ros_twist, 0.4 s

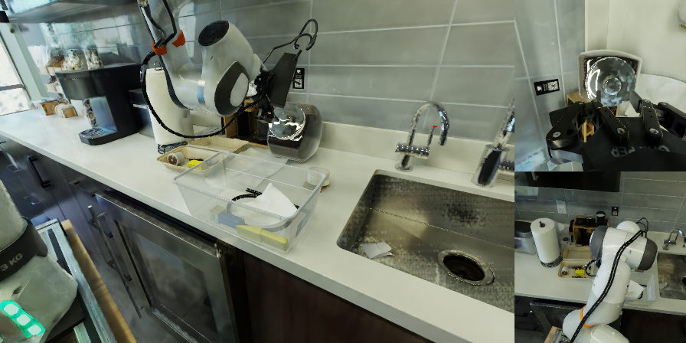R 684 68 204, 75 17 -64, -62 -14 -77, 56. Camera 90 -444 407, 61 64 -47, 70 -71 -6

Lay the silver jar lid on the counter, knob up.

twist: {linear: {x: 0.037, y: 0.007, z: -0.024}, angular: {x: 0.00, y: 0.00, z: 0.00}}
gripper: {position: 0.056}
